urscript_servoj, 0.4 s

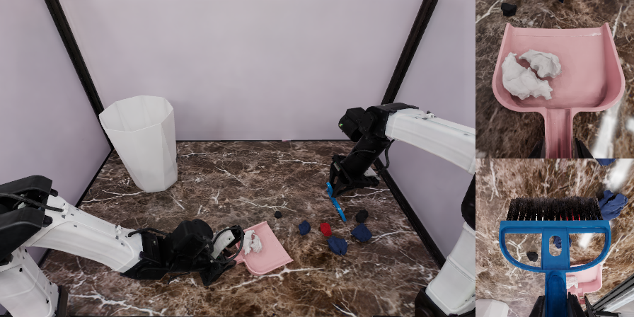R joints 19 100 86 -73 -17 95, 306 -260 156, -3 31 -95, -98 -19 -3, 17. L joints -67 97 37 17 -4 -3, 165 30 44, 33 -65 -68, -89 -46 1, 23. Camera -158 -3 676, 76 1 -65, 1 -100 -1
servoj([0.3323, 1.7450, 1.5084, -1.2787, -0.2972, 1.6590]) # right
rq_move(208) # right
servoj([-1.1693, 1.7014, 0.6437, 0.3049, -0.0679, -0.0598]) # left
rq_move(192) # left

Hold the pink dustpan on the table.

servoj([0.3180, 1.7680, 1.3262, -1.1129, -0.3028, 1.6309]) # right
rq_move(249) # right
servoj([-1.2400, 1.8355, 0.8513, 0.1695, -0.1366, -0.1287]) # left
rq_move(255) # left
